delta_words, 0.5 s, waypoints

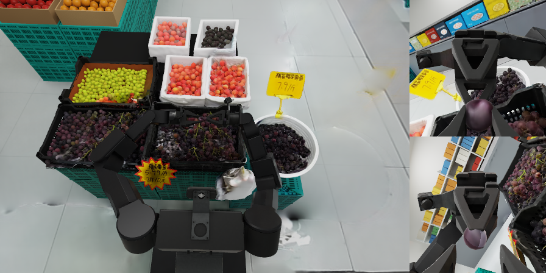R 38 849 593, -100 0 2, 1 91 42, 39. L -4 849 590, 100 1 -2, -2 41 -91, 20. Camera 1181, 2 86 51, 100 -2 0

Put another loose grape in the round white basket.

R right 2 up 2 near 2 tipaway 0 open 1 L right 2 up 4 away 2 tipaway 1 close 3
